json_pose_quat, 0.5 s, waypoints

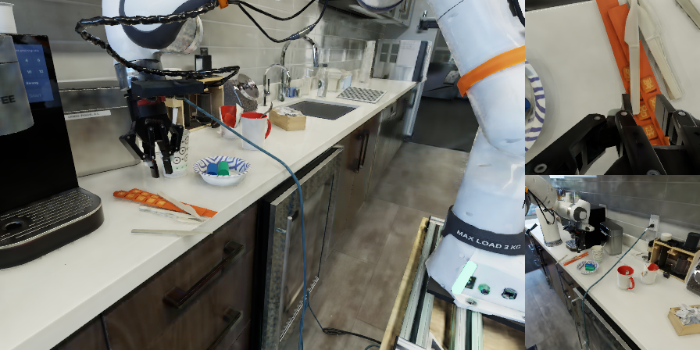R 590 239 75, -25 4 -97, 14 99 0, 28. Camera 87 641 336, 48 -78 -40, -84 -54 5
{"arm": {"position": [0.590, 0.239, 0.075], "rotation": [0.129, -0.069, -0.989, -0.010], "gripper": 0.028}}

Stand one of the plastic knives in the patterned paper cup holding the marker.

{"arm": {"position": [0.581, 0.240, 0.017], "rotation": [0.132, -0.048, -0.990, -0.005]}}
